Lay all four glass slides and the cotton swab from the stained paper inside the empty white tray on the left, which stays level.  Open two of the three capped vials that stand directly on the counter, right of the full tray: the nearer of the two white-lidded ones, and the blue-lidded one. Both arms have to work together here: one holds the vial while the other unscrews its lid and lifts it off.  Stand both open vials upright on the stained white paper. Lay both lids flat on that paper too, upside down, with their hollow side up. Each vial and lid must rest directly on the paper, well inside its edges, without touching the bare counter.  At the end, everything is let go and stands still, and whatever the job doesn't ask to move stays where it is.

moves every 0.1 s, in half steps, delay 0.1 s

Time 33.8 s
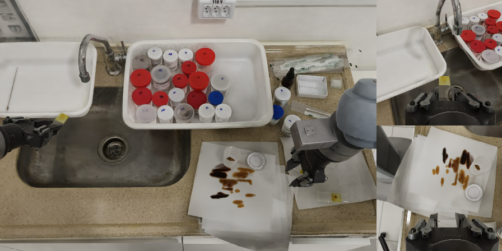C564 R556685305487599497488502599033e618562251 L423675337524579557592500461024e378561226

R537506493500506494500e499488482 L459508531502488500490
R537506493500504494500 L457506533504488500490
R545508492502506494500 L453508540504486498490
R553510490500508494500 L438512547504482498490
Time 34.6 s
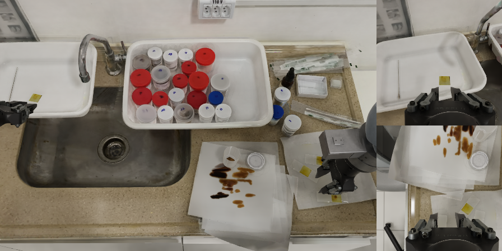C564 R574689302494600498496502600033e620561243 L404678352513576564598500480024e375567232

R532516497502506496500 L457508533502488500490
R532520497502504496500 L459508533502488498490e487528513
R541526495502504494500e500498500 L451512540504484498490e487532517
R547534492500506494500e500500502 L438514545504482498490
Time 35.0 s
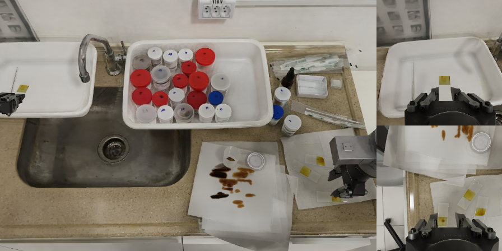C564 R582693302498600500500500600033e621562242 L394680359507575566599500490024e373571236

R531522494 L462508529502490500490
R520514498500504498500 L470514526502492500490
R516512499 L476522530502492498490
R512508499 L475542536500494500490
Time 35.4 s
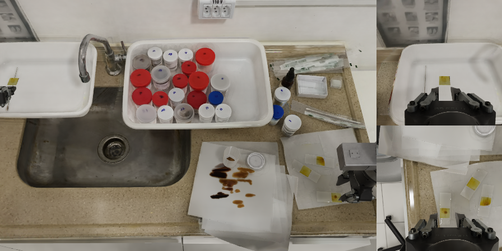C564 R588697300501600500503500600033e621562242 L387683366502573568600500497024e373575241

R504504500e489490507 L485554541
Re487486509 L489562539500498500490
L491564537e508538557
L493564536
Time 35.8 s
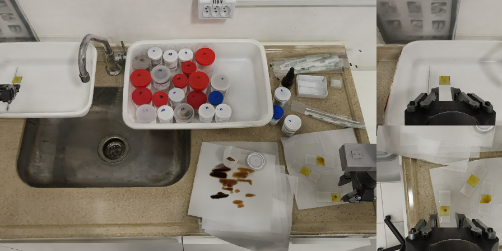C564 R588697301501600500503500600033e620560242 L384694374501573568600500500024e375580252

L497560534
L496542522
L497524512
Re489490507 L498508506500498500514
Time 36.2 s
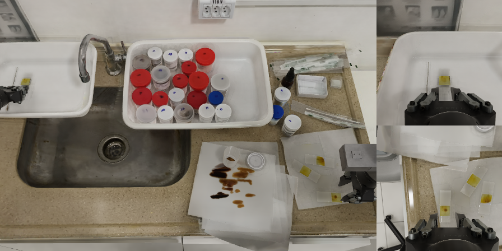C564 R589697300501600500503500600033e620560243 L384704379500573568600500500024e377586261

Re487488507 L500500504500500500511
L500484494500500500508
L501470488
L501466488
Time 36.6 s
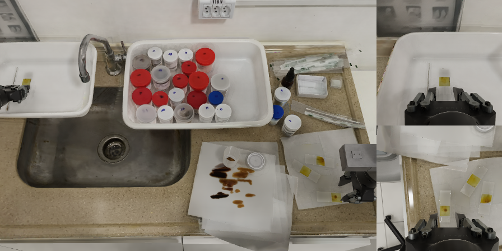C564 R589697300501600500503500600033e619559243 L383702379500573568600500500034e377586261

L501476488
L501482490
L501486492
L501488492e489502481
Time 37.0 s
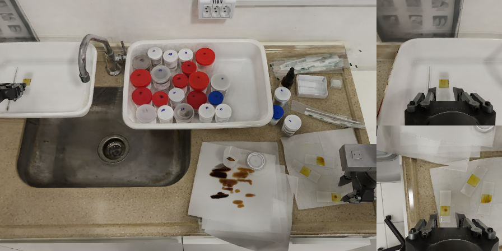C564 R589697300501600500503500600033e619559243 L384697377500573568600500500034e376583257

L499490492e489504481
Re492492505 L502488494
Re489490507 L502486496
L500490496
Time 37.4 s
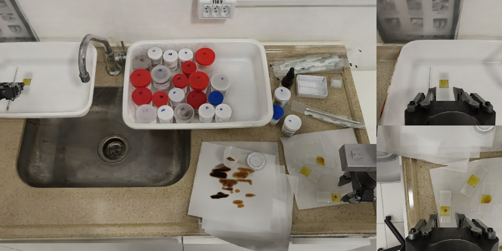C564 R588697300501600500503500600033e618558244 L384695376500573568600500500034e374583254

L498498496
hold
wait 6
R500508498 L507474483500506500500
R502518498500504500500 L513450467498510500500
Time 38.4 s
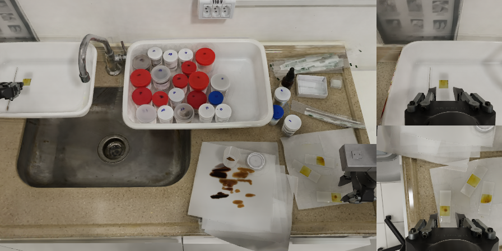C564 R589698300501600500503500600033e618558244 L384694375500573568600500499034e374582252

R502520496 L518442469500510500500
R502524498500504500500 L527446468500512500500
R502528500500504500500 L533450459498514500500
R502520498 L524466474498508498500
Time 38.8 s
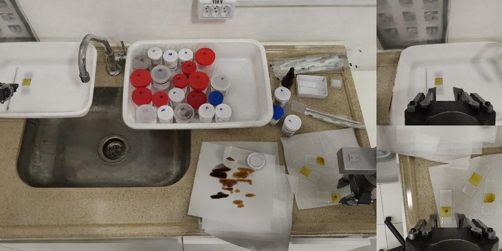C564 R589702300501600500506500600033e618560246 L387683368505574567600501492034e371579242

R500512500 L532478476498508498500e491504467
R500512502 L537486465498510500500e491504465
R500512500 L549486462498512500500
R500508500e493498511 L551490462498512500500
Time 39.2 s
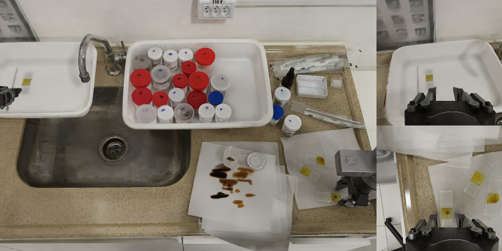C564 R589705300501600500507500600033e619562248 L393679361509575565599500485034e369578234

R500504502500500500482e491494511 L551492462498512500500
R500502500500500500482 L549494460498512500500
R500502498500500500487 L549492462498512500500
R500502498500500500492 L551494462498512500500
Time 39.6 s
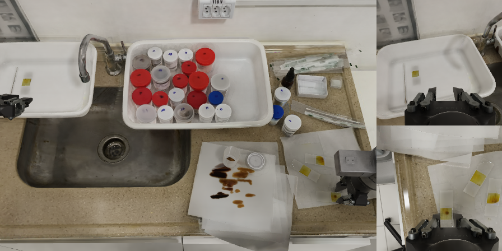C564 R589706300501600500507500600024e618561249 L402677354514576563597501477034e369577229

R494472500500500500492 L549494464498512500500e511472489
R486442501500498502492 L545494463496512500500e515468491
R486446505 L530494476498508500500
R474452504500496502490 L528496478498506500500
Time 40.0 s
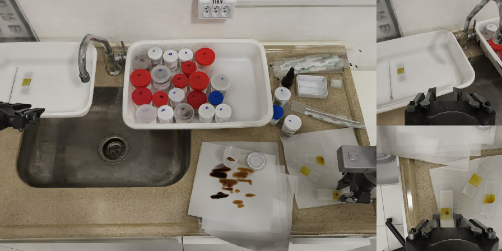C564 R588699301500600500506500600024e617558246 L411676347519577560595500470034e371573226

R460448501498496504490 L532496474498508502500
R457446509500494504490 L532494474500508502500
R453454508502492506490 L536494471498510500500
R443456508501492508490 L543494465498510500500e517470493
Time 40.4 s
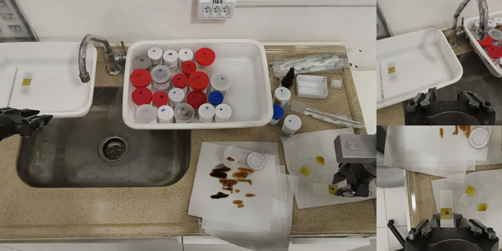C564 R581690301497600499504501600024e614553243 L417676342522578559594500465034e372571224

R461472505500494504490 L528494478500508500500e516472497
R461486505500494504490 L530496474498508500509
R450492504500492506490 L537496469498510502509
R439494507500490506490 L551494464498514502506
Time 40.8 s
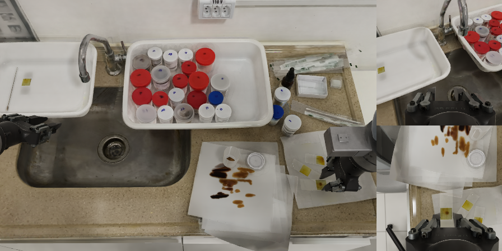C564 R572685302493600499499501600024e612552244 L423675336525579557592500460038e374567223

R437498505497490508490 L553496464496514502500
R439498505497490508490 L553496470496514502500
R441498509500492506490 L554496472498516502500
R441498509500492506490e496512530 L554500472498518502500
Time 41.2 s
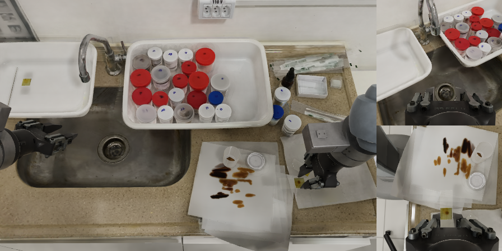C564 R558684304488599497492502600024e610553250 L435674330530580552587500450042e376564223

R441498509499492508490e498514530 L556502474496518502500e516478521
R441498509499492508490 L558502477496518504500e520476528
R441498509499490508490 L558502479498520504500
R439498509499490508490 L560502477498520502500
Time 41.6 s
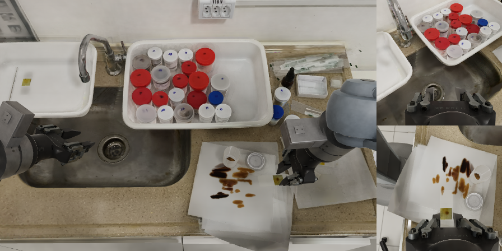C564 R546684305483598495486503599024e608554257 L446674325534582546579501439042e378561227

R441498509499492508490 L558504479496518504500
R441498509500492506490 L558504479496520504500e525476536
R439498509500492506490 L558504479496520504500
R439498509499490508490e489516533 L556502478498518504500
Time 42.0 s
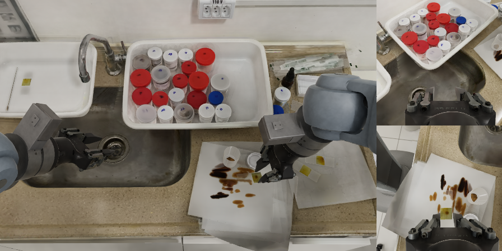C564 R536684306479597493481503598024e604555262 L456674321538583540572501430042e381558233

R441498509499490508490e491520533 L558502477498518502500
R441498509499492508490 L558504477496520502500
R439498509499492508490 L558504479496520504500
R439498509501492508490 L558502481498520504500
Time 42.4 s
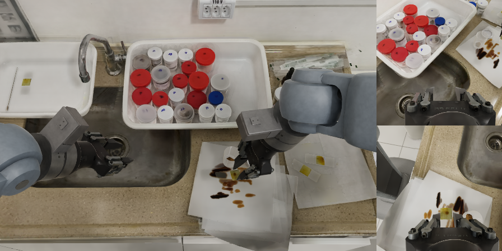C564 R524684308474596491475502597024e601558269 L468674317541585533562501421042e386555240

R441498509502492506490 L558502481498518502500
R441498509500490506490 L558502479496518502500
R439498509499490508490 L558502479496520504500
R443498509499492508490e482520531 L553502484498518504500
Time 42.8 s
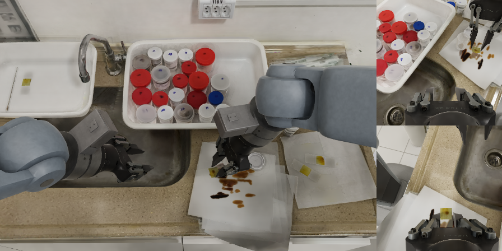C564 R512684309470595489469501595024e595559276 L479675313543586526550501414042e392552247

R451498508500494506490e486520527 L545502486498514502500
R463498507500496504490 L537502487498512502500
R480498504 L531500490498510502500
R490498501 L525500494498508502500
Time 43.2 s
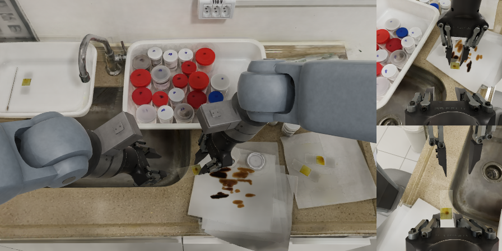C564 R503684311466593488465500594024e592562280 L488675310544587521542501409042e398550253

R494498502500498502490 L518500495498506500500
R496498500 L516502495498506500500
R496498502 L514502495
R496498502 L514500497500504500500
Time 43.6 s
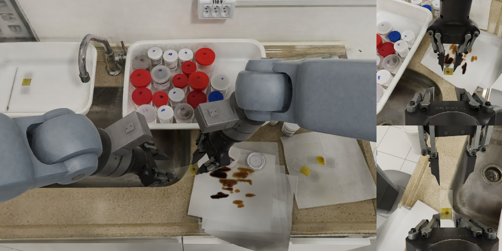C564 R502684311466593487465500594024e591563281 L491675308544588518538500407042e401549256

R496498502 L514500497500504500500
L512500497e518490505
L508500499e518490505
L506500498500502502500
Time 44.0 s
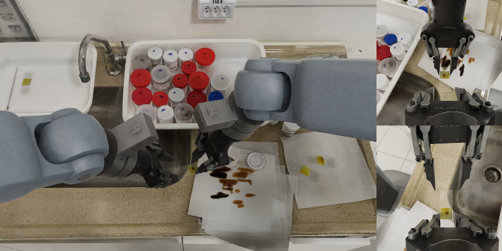C564 R502684311466593487465500594024e591563281 L494675308545588517536500407042e403549257

L504500498
hold
hold
hold
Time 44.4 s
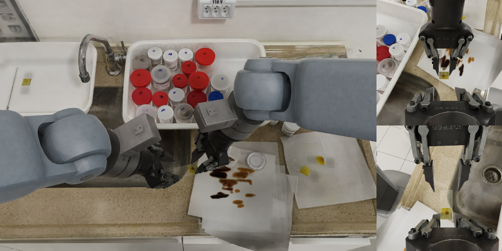C564 R502683311466593487465500594024e591563281 L494675307544588517535500406042e405548258

L510516503
L516534505
L516538503
L514530503
L508516503500502498474
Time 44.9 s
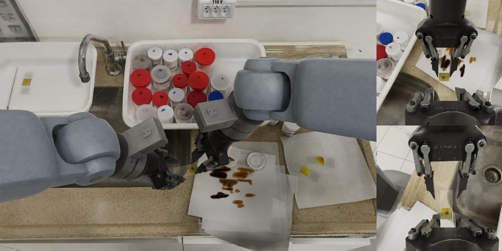C564 R502683311466593487465500593024e591563281 L496681308544588517535500406042e407549263

L502506502498502498474
L500500502498500500482
L500500500500498500493
L500500500500498500493
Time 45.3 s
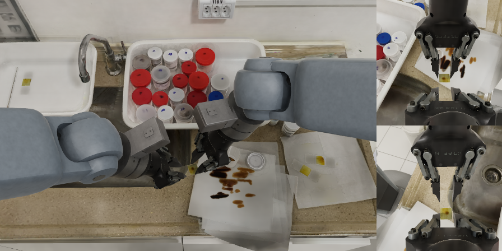C564 R502683311466593487464500593024e591563281 L497682309544588516534499406024e408550265

L500500500500500500493
hold
hold
R500500500500500500514
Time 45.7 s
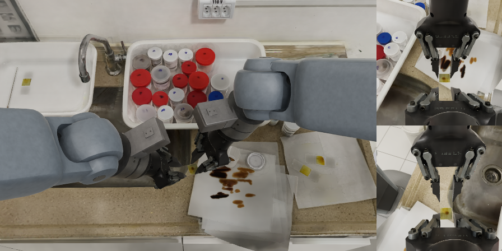C564 R502683311466593487464500593024e591563281 L497682309544588516535499406024e408550265

R500500500500500500510
R508490501500500500507 L476484500
R516480503 L452466500
R518474505500502498500 L446458504
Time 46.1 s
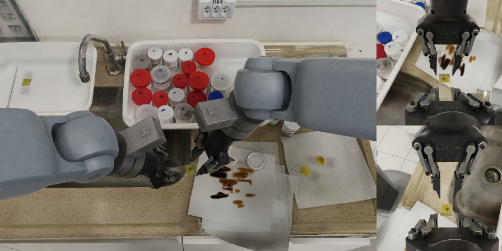C564 R502682311466593487464500593033e592562280 L494680308544588515534499406024e405550262

R526484504500504496500 L443462506502494500490e445502433
R530492504500506496500 L437464507502492498490e445506431
R526498502 L456476504502494498490
R530502502500504496500 L455484510502490498490
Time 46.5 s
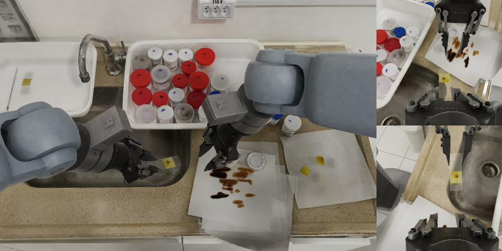C564 R507679313467594489467500594033e594560277 L483672310544588518538500407024e395550249

R542504503500508496500 L445486510502486498490
R548506504498510494500 L440492519502480496490
R548506504498508494500 L446498520502480496490
R552506504500508494500e530506482 L438504523502476496490e481508462
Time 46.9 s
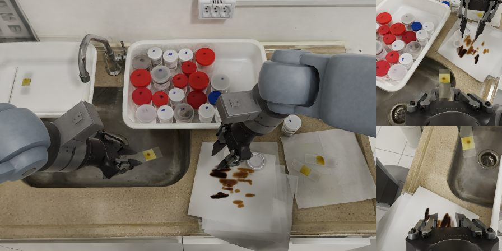C564 R515680314470595490472501596033e598560274 L472670313544587524547500412024e389552240

R558508507501512492500e534508479 L434504527504472496490e481508460
R552508502500510494500 L438506525504472496490
R552506504500510494500 L440506525504474494490
R556506504499510492500 L436504527504474494490
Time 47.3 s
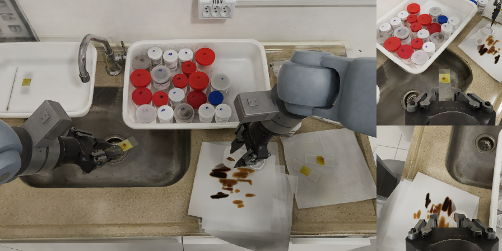C564 R525682315474596493479501598033e603561270 L459672318541585534563501422024e385554233

R554506504499510492500 L438504527504474496490
R554506506500510494500 L437502529504472496490
R556506506500512494500 L435504529504472494490
R552506504501510492500 L437504529504474494490
